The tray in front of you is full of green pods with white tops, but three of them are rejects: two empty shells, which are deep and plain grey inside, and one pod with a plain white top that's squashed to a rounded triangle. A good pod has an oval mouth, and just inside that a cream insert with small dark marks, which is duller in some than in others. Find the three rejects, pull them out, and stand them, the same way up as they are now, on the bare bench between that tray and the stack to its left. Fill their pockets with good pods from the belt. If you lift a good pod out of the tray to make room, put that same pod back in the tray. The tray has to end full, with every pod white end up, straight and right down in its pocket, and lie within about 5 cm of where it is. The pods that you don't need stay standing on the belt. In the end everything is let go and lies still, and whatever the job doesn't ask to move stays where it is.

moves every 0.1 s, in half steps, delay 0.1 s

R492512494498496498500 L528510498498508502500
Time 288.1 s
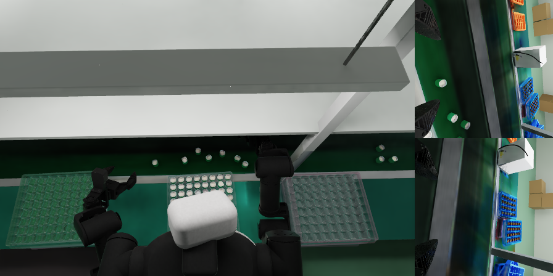C566 R545777393486556581599501516093e558768271 L409778340522557579596499473093e416770222

R483526489496490496500 L556520497496516504500
R481534485494486496460 L572526494494522506460
R483534485492486494460 L574526494494524508460
R485530487492488494460 L574524494494524508460
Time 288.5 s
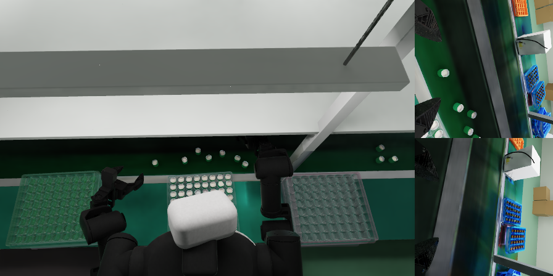C566 R542781391482559579597500523080e561768270 L419782339529560575593501463079e414769220

R483530489492486494475e542488504 L576524494494524506463
R483528489492486494490e546486505 L574526494494524506478
R491528490494486492500 L574526494494524508487
R485526489494486494500 L574526494494524508495
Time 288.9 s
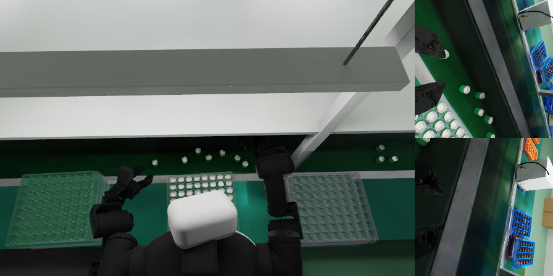C566 R538787389476564573595498532047e568766271 L433787338537564567586504449037e409767221

R485528487492486494500 L574526494494526506500
R483528489492486494500 L572528494494526506500
R483528491494486494500 L572526494494524508500
R483528489494486494500 L574526494494524508500
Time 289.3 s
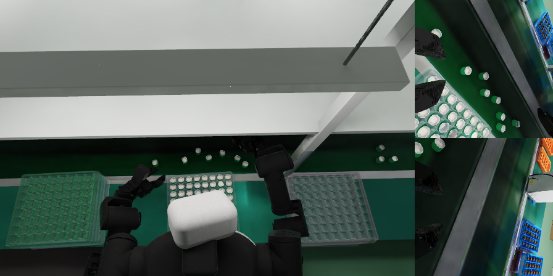C566 R535793386472568567591497542047e572764272 L447792337544569557575506435034e403767227

R485528487492486494500 L574526494494524506500
R485526489492486494500 L572526496494524506500
R483526491494486494500 L572526496494524508500
R483526489494486496500e527482512 L570526494494524508500
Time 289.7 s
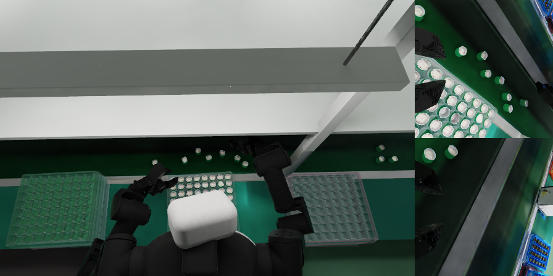C566 R531798384468573560586496551047e576762274 L461797336550573547564506423034e400767238

R483528487492486496500e527480514 L570526494494526508500
R491528490494486492500 L570526494494526508500
R485528491494486494500 L572526494494524508500
R485528489492486494500 L572528492494524506500
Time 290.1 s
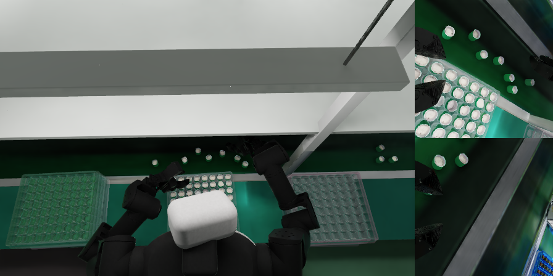C566 R528804381464577553580497560047e580759276 L475802335552577536549506413034e400766251

R485528489492486494500 L574526492494524506500
R487526491494486494500 L574526492494524506500
R487528491494486494500 L574524494494526508500
R489528491494486494500 L574526494494526508500
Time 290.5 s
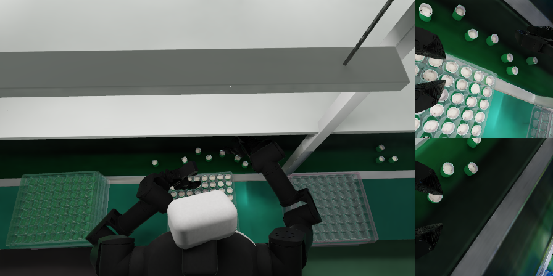C566 R524810379461580545574498568047e582756280 L489808334553581524535505406034e404766263

R489528491494486494500 L574524494496524506500e547498551
R492530492494488492500 L570526492494522506500e549498543
R492526494494488494500 L562526490494520506500
R492520494496490496500 L550520497496518506500
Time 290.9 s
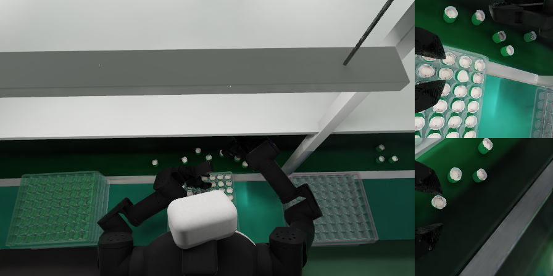C566 R521815377460584537567499574047e582753283 L503813333552584512519502402034e412765273

R498518496496492496500 L540516496498514504500
R498514498498494496500 L528510496498510502500
R500512500 L520512495498508502500
R500512498498498498500 L518514499
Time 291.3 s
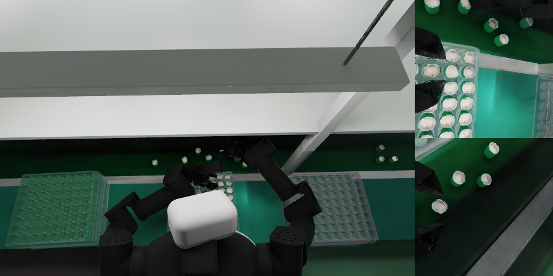C566 R519818376460585533563500578047e582752285 L509816332551586507511501401034e417763279

R500514498 L518514497498504502500
R498510500500496498500 L514510497
R496508500 L512508497500504500500
R498508500 L512508495500506500500
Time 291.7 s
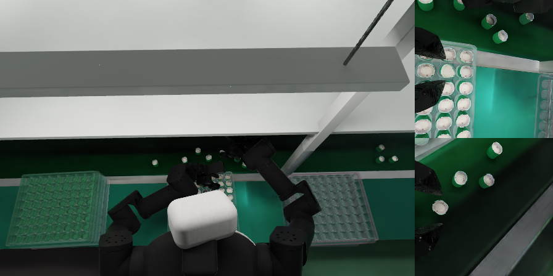C566 R519821375460586531561500579047e581752286 L512818332550586505508501400034e420763280

R500508500498498500500 L512510497
R498510498 L512508497498504500500
R500506500 L508506498
L504502498
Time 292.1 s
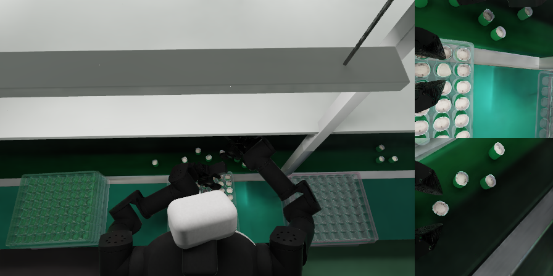C566 R519822375459586530560500580047e581752286 L514819332550586503506500400034e421763281

hold
L502500498
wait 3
R498504500 L502504498
R498508500 L500510498
R498508500 L498512498
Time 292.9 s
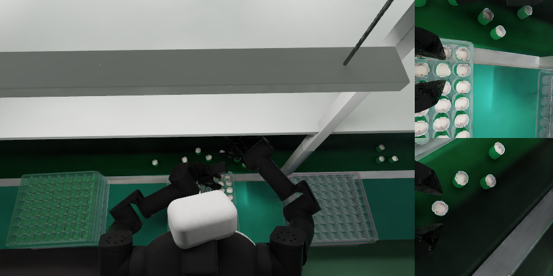C566 R519823375459586530560500580047e581752286 L514820332550586503505500400034e421763281

R500510500 L498512498
R498512500 L496512500
R500510498 L496512500
R500510498 L496512500
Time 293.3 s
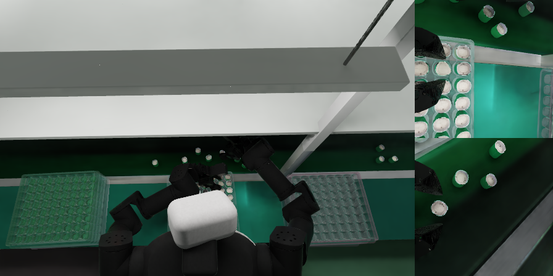C566 R518824375459586530560500580047e580752286 L514822331550586502505500400034e421764280

R500510500 L494512500
R500510500 L494512502
R498510500 L492512502
R498510500 L492512502
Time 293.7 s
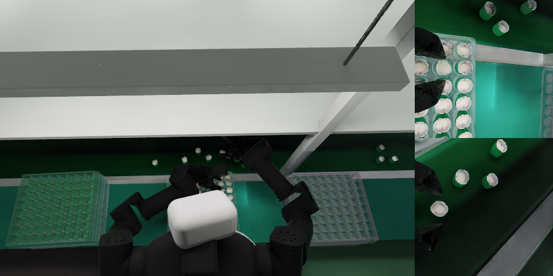C566 R518826375459586530560500580047e580753286 L514824331551586502504500400034e421764279

R498510498 L494512502
R500510500 L494512502
R500512500 L494512502
R500510500 L496508502e494496506
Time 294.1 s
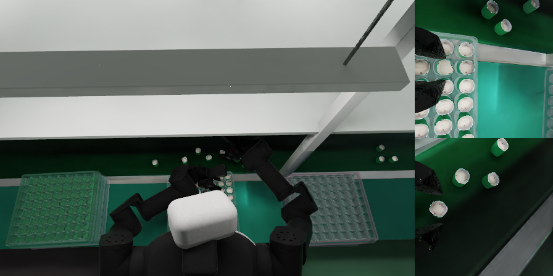C566 R518828375459586530560500580047e579753286 L514826331551586502504500400034e421765278

R500510498 L498508502e496494508
R500512498 L500512502
R500510498 L500510502
R500510498 L502514498
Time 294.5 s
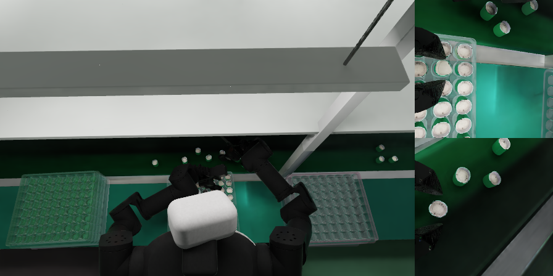C566 R518830375459586530560500580047e579754285 L515826332551586503505500400034e421764279

R500510500 L502516496
R500500500 L500500500500500500500
R500500500 L500500500
hold
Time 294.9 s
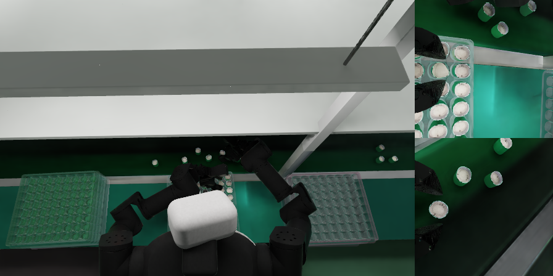C566 R518831375459586530560500580047e578754285 L516826332551586503505501400034e422764280

hold
R500502502 L498500500
R502504502 L498496498498498504500
L498496500
L502496500
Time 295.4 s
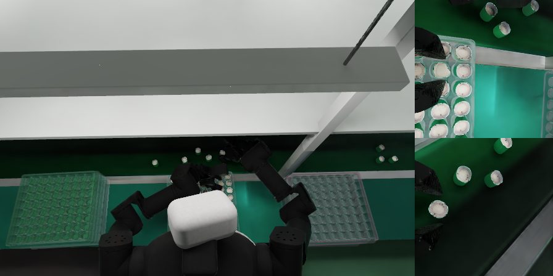C566 R518831375459586530560500580047e578754285 L515826332550587503506500400034e422764280

hold
hold
L496498500
L492496498
L486498499
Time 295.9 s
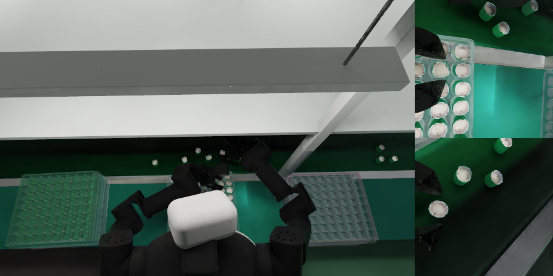C566 R518831375459586530560500580047e578754285 L516825332550587503505500400034e422764281

L484500499
L488500501
L492498502
L496498502
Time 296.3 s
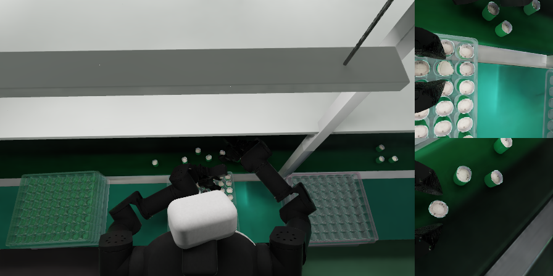C566 R518831375459586530560500580047e578754285 L514826331550587503505500400034e420764280

L496498502
hold
L496500502
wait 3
L500500502500500500509
L500500500500500500509
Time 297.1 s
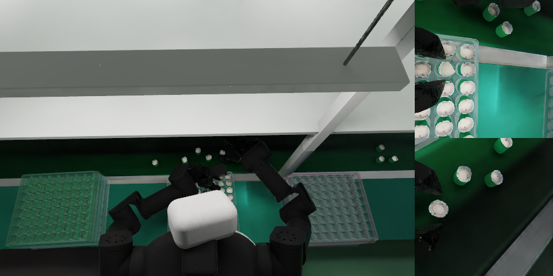C566 R518832375459586530560500580047e578754285 L513825331550587503506500400035e420764280

L500500500
L498502500500500500495
L498502500500500500493
L500502500500500500495
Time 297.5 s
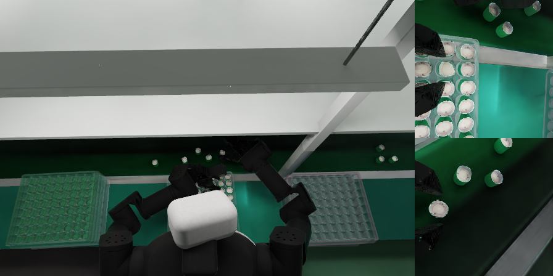C566 R518832375459586530560500580047e578754285 L513825331550587503506500400039e420764280

L500506502
L502510502
L504510500
L510508499
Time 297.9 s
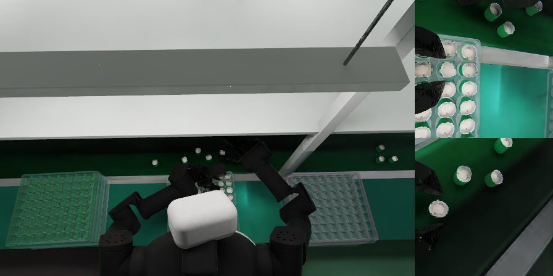C566 R518832375459586530560500580047e578754285 L513827332550587503506500400036e420764280

L510504499
L510506499
L512508499
L510506497
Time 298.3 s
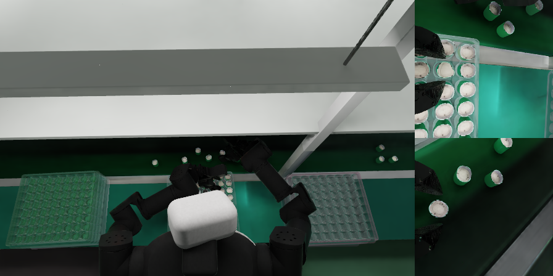C566 R518832375459586530560500580047e578754285 L514828332550587503506500400035e421764280

L500500500
hold
hold
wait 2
R500500500500500500471 L502502500500500500486
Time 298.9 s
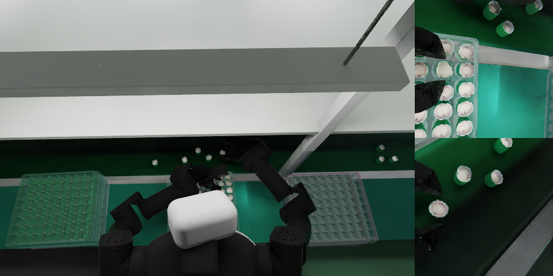C566 R518832375459586530560500580047e578754285 L514828332550587503506500400035e421764280

R500500500500500500471 L502502500500500500486
R500500500500500500478 L502500498500500500489
R500500500500500500489 L502500498498500500492
R500500500500500500489 L502502498498500500492
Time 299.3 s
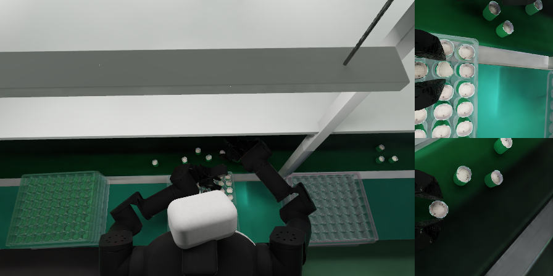C566 R518831375459586530560500580030e578754285 L514828332550587503506500400030e421764280

R500500500500500500489 L502500498500500500492
R500482500 L500484498
R500466500 L500466498
R498444502 L502446502
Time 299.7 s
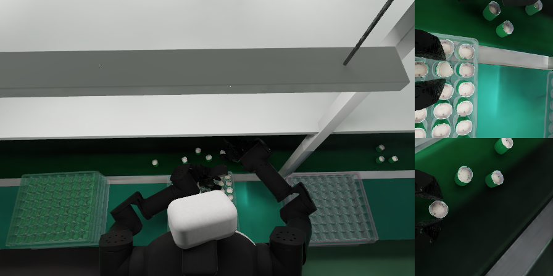C566 R518830375460587530560500580030e579754285 L514826332550587503506500400030e421764280

R496432502 L502436502
R496436500502496502490 L480444503
R496444496502492502490 L462456502
R497462484500490500490 L438476502
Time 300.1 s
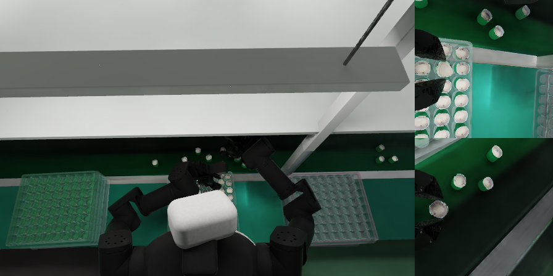C566 R518819375459586530559500581030e582751287 L512816331550587502505500400030e418761283

R495472476500486500490 L428486502
R494480470500484500490 L422496500
R497488482500490500490 L450498499
R495492478500490500490 L450496499
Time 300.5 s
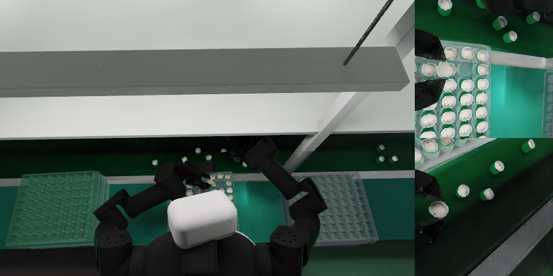C566 R518814370457586526552500585030e586748286 L499814331549587503506500400030e407759280

R492494466500486502490 L440496495
R494496460500482502490 L420500501
R494500470500488500490 L446498501
R494500470500488500490 L446498501
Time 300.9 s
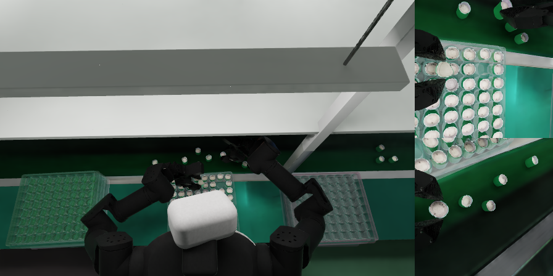C566 R517813365454586522544500590030e590747284 L488814330550587503506500400030e398757274

R494500464500486500490 L438496496
R498504460498484498490 L420500499
R496502472498488500490 L446498499
R496500472500488500490 L446498501
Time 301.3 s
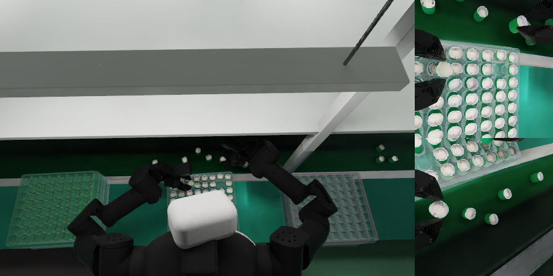C566 R516813358453586517535500594030e593745282 L476814329550587503506500400030e389754269

R496500466502486500490 L438496498
R494502458500482500490 L418500501
R496502470498488500490 L446498499
R496502472500490500490 L444498499
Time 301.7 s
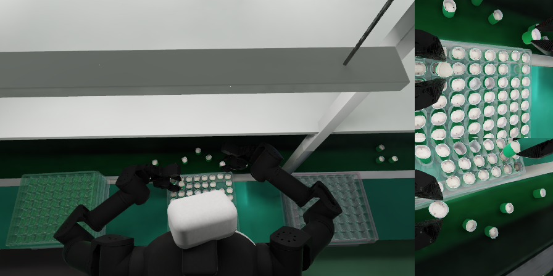C566 R516813352451586513526500597030e597744280 L464814329550587502505500400030e381749263

R494500466500486500490 L436498498
R494502458498482500490 L418500503e466472462
R496502472500488500490 L442500503e480484473
R499500474500488500490 L444504501
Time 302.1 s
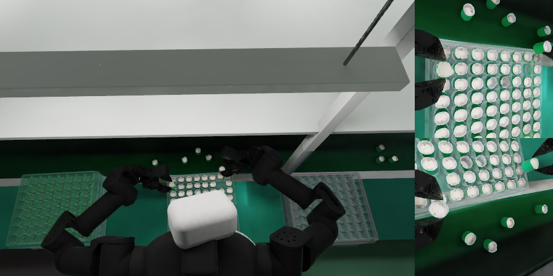C566 R515814346450586508517500599030e599742279 L453814328550587503505500400030e375744257

R496500466500486500490 L436506498
R496502458500484500490 L418510499
R494502472500488500490 L444506501
R496506472498488500490 L458520502
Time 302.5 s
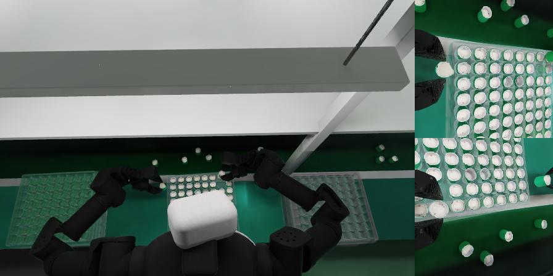C566 R515814340450586504508499600030e601741277 L441816327550587502505500400030e371740252

R496504468500486500490 L468530502
R498504470500488500490 L464534500
R497504474500490500490 L472526502
R497506480500492500490 L484522501
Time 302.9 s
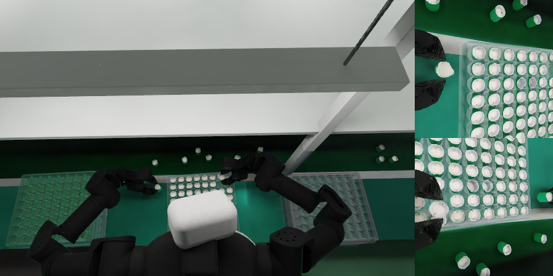C566 R514815335450586500500499600030e603740276 L435821327550586502505500400030e370738251

R497508484 L492520502
R497508488 L500518500
R497506490 L500516500
R498504492498498500490 L500512502
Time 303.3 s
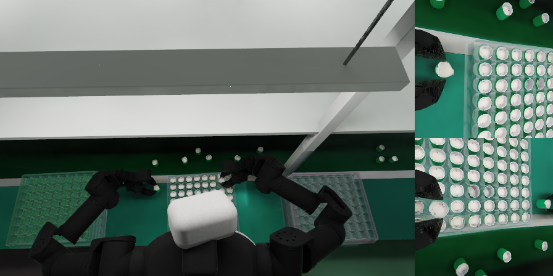C566 R514816333450586499497499600030e603740275 L434825327550587503506500400030e371739250

R498504492 L500512504
R498504494500498500490 L500510504
R496502494 L500512502
R498502494 L500506502
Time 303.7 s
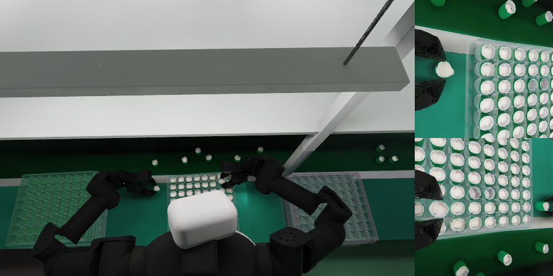C566 R514817332450587498496500600030e603740275 L434828327550587503506500400030e371741250

R498500496
hold
hold
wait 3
R500502502 L500502500500500500514
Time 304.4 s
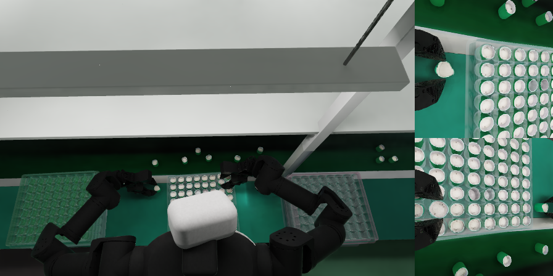C566 R514817331450586498496500600030e603740275 L434828327550587503506500400030e372741250

R500504504 L500502500500500500514
R500508504 L500500500500500500512
R498512500 L500496502500500500505
R498512500 L500494502
